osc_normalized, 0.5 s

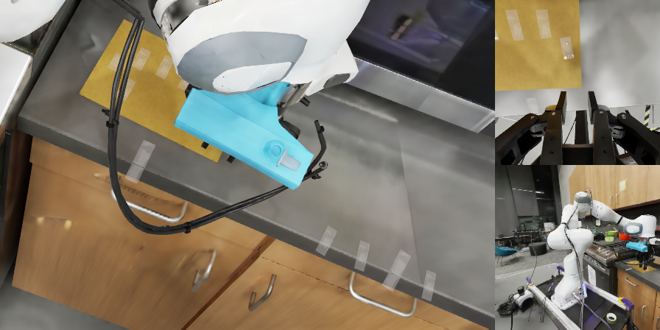R 397 -277 195, -1 1 -100, -53 -85 -1, 30. Camera 3 2 1008, 39 -33 -86, -13 -95 30

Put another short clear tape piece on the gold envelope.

[-0.222, -0.262, -0.001, 0.005, 0.001, -0.024, 0.32]
